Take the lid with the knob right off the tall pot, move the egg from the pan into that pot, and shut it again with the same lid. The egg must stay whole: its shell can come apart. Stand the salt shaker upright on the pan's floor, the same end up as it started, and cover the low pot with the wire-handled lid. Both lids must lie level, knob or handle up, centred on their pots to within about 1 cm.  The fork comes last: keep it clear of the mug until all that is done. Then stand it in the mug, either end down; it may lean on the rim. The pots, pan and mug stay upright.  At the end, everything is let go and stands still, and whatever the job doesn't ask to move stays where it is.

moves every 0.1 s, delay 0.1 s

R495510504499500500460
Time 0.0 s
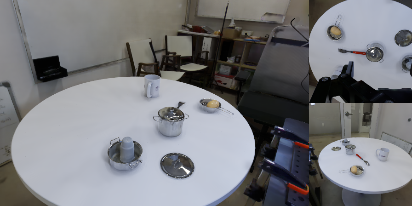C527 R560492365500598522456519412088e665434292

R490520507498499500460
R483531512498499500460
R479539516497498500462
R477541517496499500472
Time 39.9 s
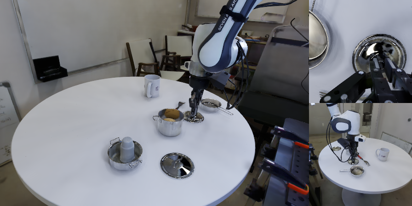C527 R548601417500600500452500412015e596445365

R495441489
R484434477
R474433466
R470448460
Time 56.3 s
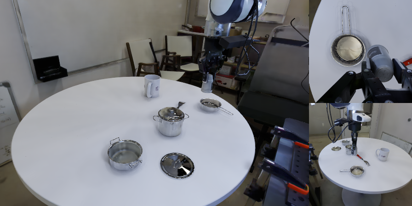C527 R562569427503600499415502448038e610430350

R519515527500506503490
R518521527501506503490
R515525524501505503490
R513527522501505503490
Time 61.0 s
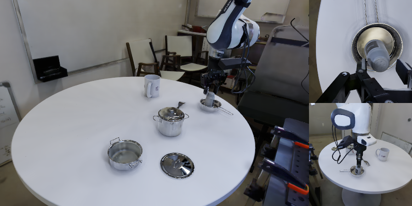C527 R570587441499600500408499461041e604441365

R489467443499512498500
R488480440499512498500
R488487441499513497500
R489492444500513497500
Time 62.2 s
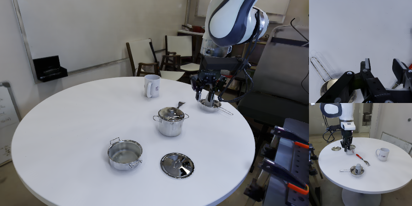C527 R552582404499600498400499493041e603431347

R491498463501508499500
R491498461501510499500
R487499456501511499500
R491498464501508499500
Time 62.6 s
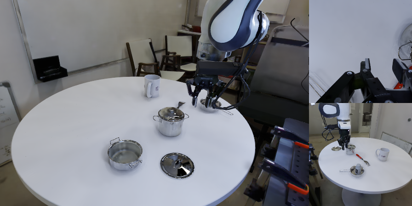C527 R547583394499600498400499502041e602431344

R490498463502508499500
R490499462502510499500
R487499457502511499500
R492499465501508499500
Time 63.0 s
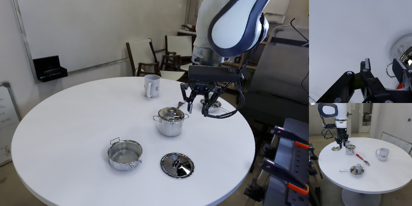C527 R541584384499600499401499511041e600431341

R491499464501508499500
R491500463501510499500
R488502458501512499500
R492501466501508499500
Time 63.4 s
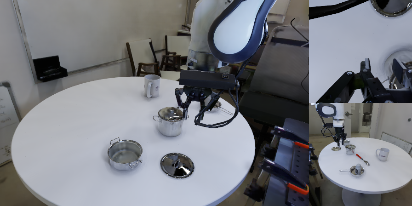C527 R536585374499600498402500520041e598430338

R491504465502508499500
R490507465502510499500
R487511461502511499500
R485517458501512499500
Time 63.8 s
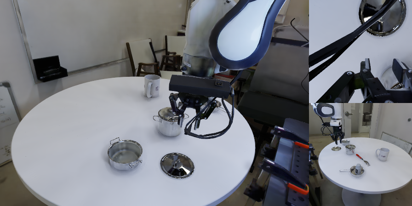C527 R531586363499600499404499528041e595431334

R484521458501512498500
R486521465501511498500
R488524474501509499500
R491525482501508499500
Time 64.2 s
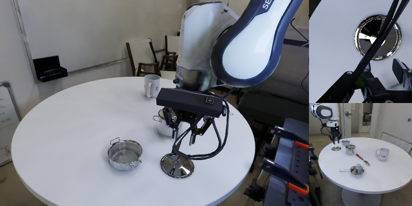C527 R526591352499600499407500537041e589434332

R494525488501507499500
R496520492501505499500
R497518494501504499500
R498515496501503499500
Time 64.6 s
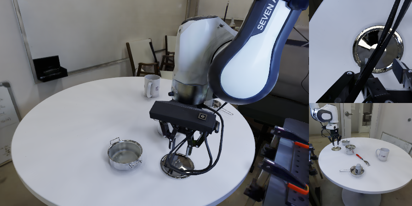C527 R525597349500600499409500541041e584437331

R499514497
R499512497
R500512497
R500511497
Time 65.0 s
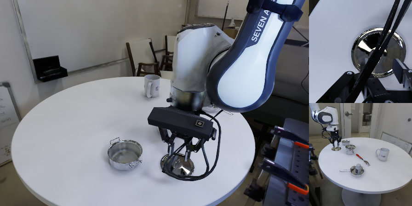C527 R524600349500600500409500542041e581439332

R500510497
R500509497
R500507497
R500505496
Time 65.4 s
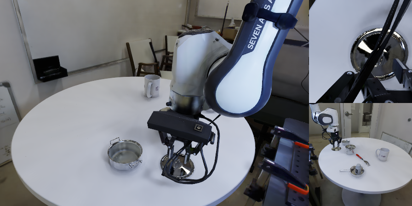C527 R524602349500600500409500542041e579441332

R500503496
R500502496
R500502496
R501501496
R501501497
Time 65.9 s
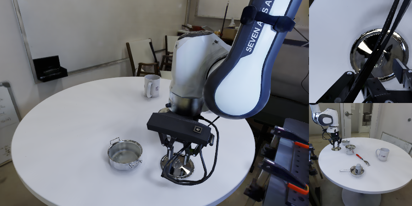C527 R524603349500600500409500542041e578442332

R501501498
hold
hold
R501500502
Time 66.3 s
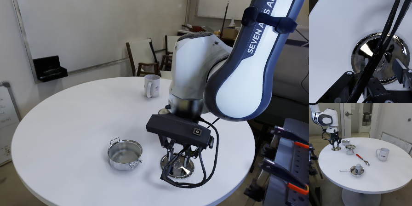C527 R524603348500600500410500543041e578442331

R501500503
R501499502
hold
hold
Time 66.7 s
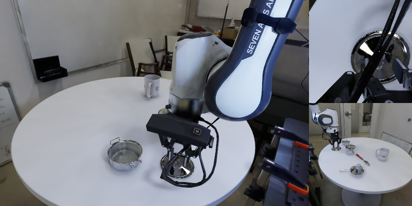C527 R524603349500600500410500543041e578442331

hold
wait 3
R500499500500500500460
R500499500500500500460
R500499500500500500464
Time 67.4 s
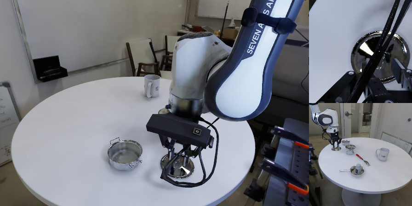C527 R524603349500600500410500543027e578442331

R500499500500500500474
R500499500500500500483
R500499500499500500493
R500497500
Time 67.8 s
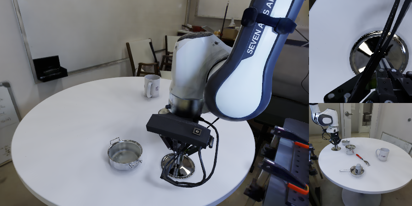C527 R524603349500600500410500543002e578442331

R500495500
R500485500
R500476500
R491460500
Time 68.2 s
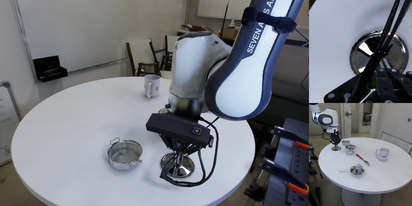C527 R523602349500600500410500543002e580440331

R484447501499501499499
R473449501500502499499
R465456502
R460467502500503499499
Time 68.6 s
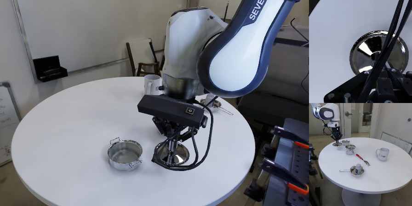C527 R516588349499600500410499544002e585436329

R471481502500502498499
R469489504500503498499
R465494506500503497499
R457496507500503497499
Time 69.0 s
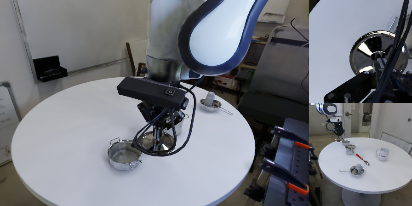C527 R506582349498600499411498546002e586435328

R465500506500502497499
R464506506500502497499
R466510505500502497499
R466511504500503498499
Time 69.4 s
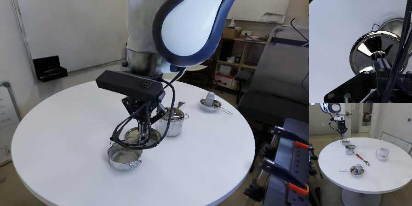C527 R496581351498600500412499547002e582438328

R472510503500503498499
R478514503500502498499
R484516502500502497499
R487517502499502497499
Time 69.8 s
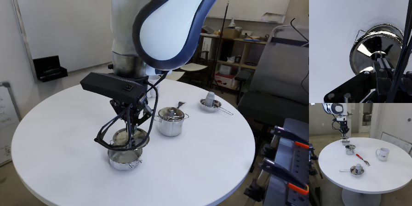C527 R489583351498600500412498548002e577442328

R489517501499502498499
R490515501
R492511501
R494510500
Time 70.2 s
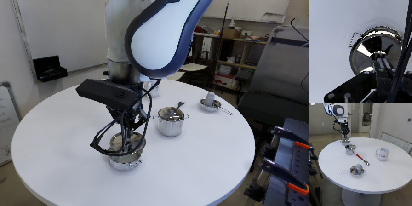C527 R488587352499600500413499549002e574445329

R495511500
R496512500
R496511500
R495509500
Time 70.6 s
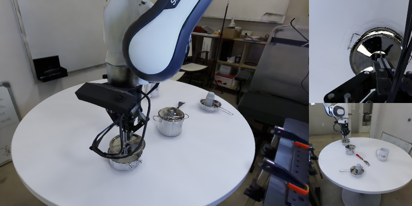C527 R488588352500600500413500549002e573446329

R494507500
R494505500
R495504500
R495504500
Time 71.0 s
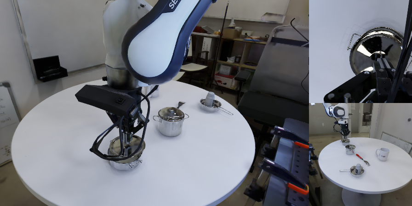C527 R487589352500600500413500549002e572447329

R496504500
R497503500
R498502500
hold
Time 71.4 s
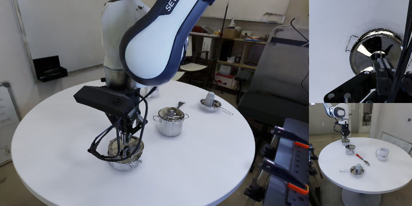C527 R486590351500600500413500550002e571448329

hold
hold
hold
hold
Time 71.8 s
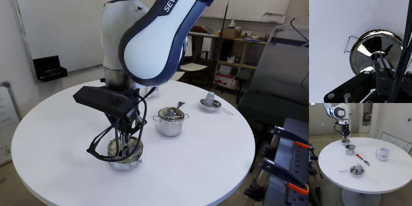C527 R486590352500600499413500550002e571448330

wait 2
R500502500
R499505500
R499505501
R499508501
R499510501
R498508501
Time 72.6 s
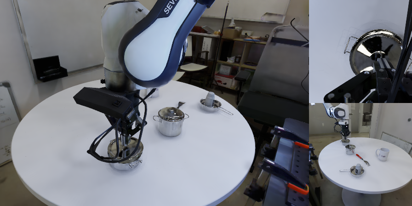C527 R486592352500600499413500550002e571448330

R499508501
R499507500
R499506500
R499505500
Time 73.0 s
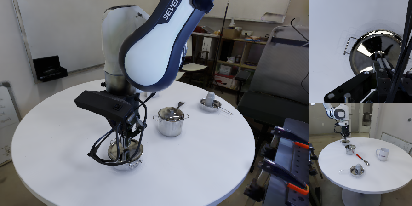C527 R486593352500600499413500550002e570449330

R499503501
R499502501
R499502501
R499502500
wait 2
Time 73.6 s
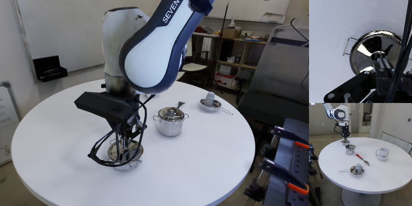C527 R486594352500600499413500550002e569450330

hold
hold
hold
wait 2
R500499500500500500529
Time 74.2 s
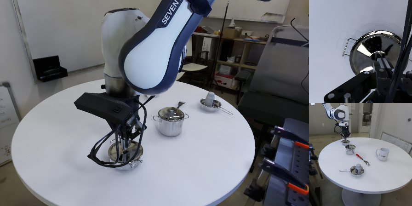C527 R486594352500600499413500550002e569450330

R500499500500500500529
R500489501501499499526
R501478501501499499517
R509464513503499498530
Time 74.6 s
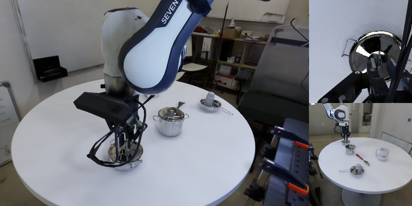C527 R485593352499600500414499550031e570449330

R520452525506499495522
R529455536508499494520
R536463541508499494511
R541474541508500494500
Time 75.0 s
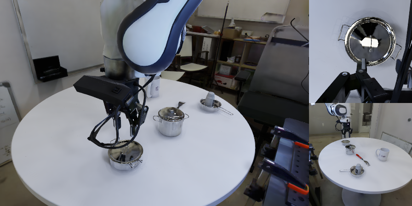C527 R487583360501600504414499550053e574445330

R537484531507499494500
R537489531507499494500
R536491532507499494500
R538491537507499494500
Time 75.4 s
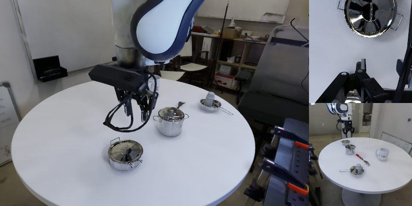C527 R494580371504599509414499551053e577442331

R534491531506499495500
R534491532506499495500
R535491534506498495500
R537491538507498494500
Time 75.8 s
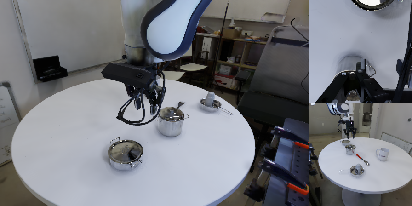C527 R501580381507599514414499551053e578442332

R532491531506499495500
R532491532506499495500
R533491534506499496500
R536491538506498495500
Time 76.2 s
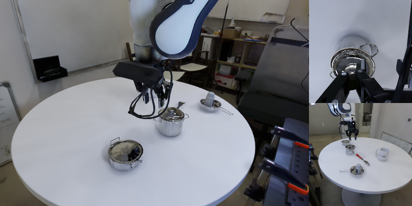C527 R507579392511597519414500551053e579441334

R532492532505498496500
R531494533506498496500
R531496534506498496500
R533497537507498496500
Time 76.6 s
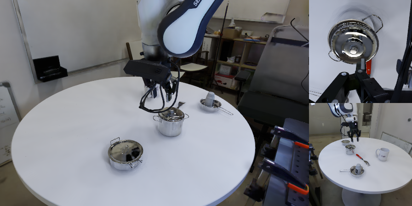C527 R514579402515596524414500551053e580441336

R528499531506498497500
R527505532506498497500
R527511534506498496500
R529516538507498496500
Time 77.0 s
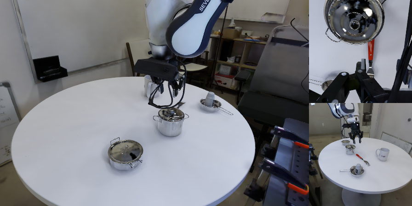C527 R521579412517594528414500551053e579442338

R524514532506498496500
R522521529506498496500
R519527527506498496500
R517531527506498496500
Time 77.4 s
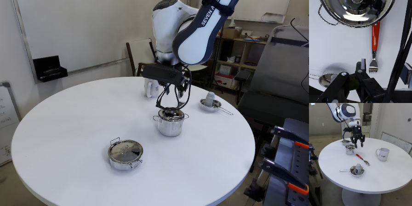C527 R527585420519593532414500551053e576446340

R513535524506499497500
R509533520505499498500
R505529516504499498500
R502520512504499499500
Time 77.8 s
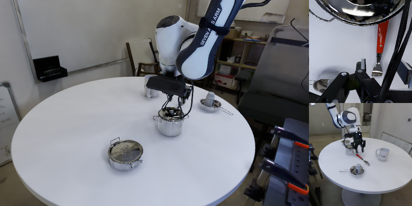C527 R531596424521592534413501550053e571452342

R501515510503500499500
R500512508
R500510507
R500510505
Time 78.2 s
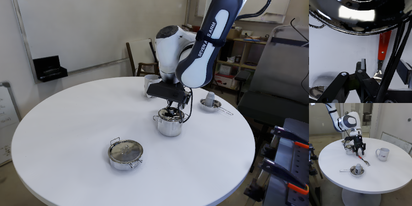C527 R531600426521591535413501549053e568456343

R500510504
R500510504
R500509504
R499507504
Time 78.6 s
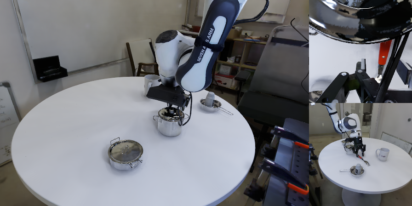C527 R531603426522591535413501549053e567459344

R499505503
R499503503
R500501503
R500500503
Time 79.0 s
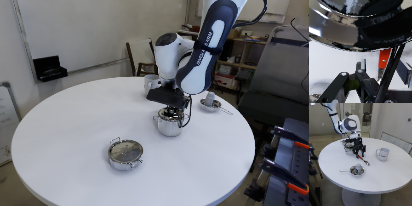C527 R531605426522591536413501549053e566460344

R500499503
R500499503
R500500502
hold
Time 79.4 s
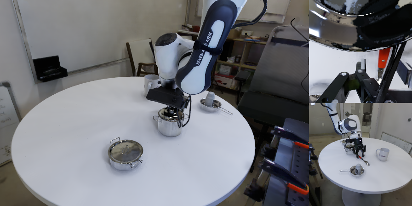C527 R531605426521591536413501550053e566460344

hold
hold
hold
hold
